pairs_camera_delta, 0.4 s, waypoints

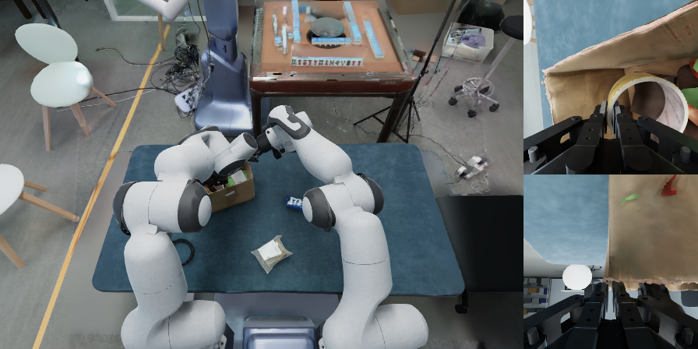R -94 -75 1280, -85 43 31, 19 80 -57, 5. L -232 44 1265, -59 50 64, 80 26 54, 7. Camera 1182, -2 -56 -83

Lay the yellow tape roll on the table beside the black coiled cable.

R: position x=+0 y=+2 z=+4 rotation rx=-0.1 ry=+0.2 rz=+0.0 grip=-5 | L: position x=+13 y=-70 z=-125 rotation rx=+2.5 ry=+16.2 rz=-16.0 grip=-7
